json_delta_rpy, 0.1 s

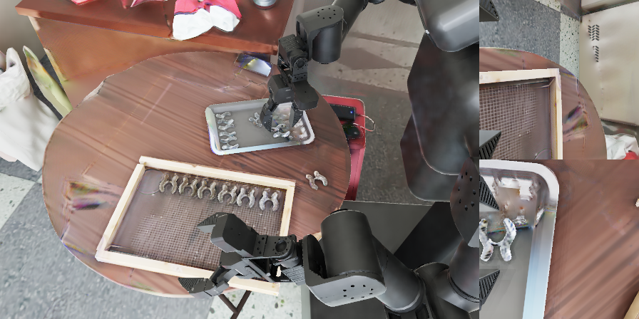R 292 -245 29, 1 0 -100, 93 37 1, 65. L 480 222 133, 80 -14 -59, -17 -99 2, 108. Camera 347 520 846, 5 -61 -79, -100 -8 0

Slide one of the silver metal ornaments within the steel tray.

{"right": {"position": {"x": -0.3, "y": 0.9, "z": -1.3}, "grip": 0.59}}
